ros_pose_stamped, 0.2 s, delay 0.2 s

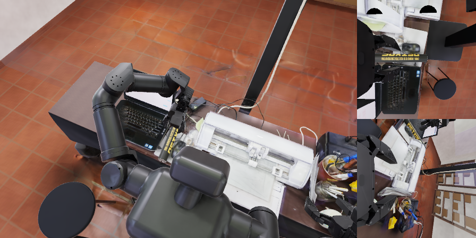R 265 -453 274, 74 31 -59, 39 -92 1, 108. L 371 221 139, -15 14 -98, -8 98 15, 61. Camera -123 -32 1135, 48 21 -85, 41 -91 0
right_pose: {position: {x: 0.2651, y: -0.4527, z: 0.2736}, orientation: {x: -0.875, y: -0.177, z: -0.443, w: 0.086}}
right_gripper: {position: 0.1078}
left_pose: {position: {x: 0.3706, y: 0.2215, z: 0.1395}, orientation: {x: 0.048, y: -0.993, z: -0.072, w: 0.074}}
left_gripper: {position: 0.0608}

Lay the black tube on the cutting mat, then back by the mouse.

left_pose: {position: {x: 0.3633, y: 0.2212, z: 0.1538}, orientation: {x: 0.040, y: -0.996, z: -0.062, w: 0.047}}
left_gripper: {position: 0.0616}
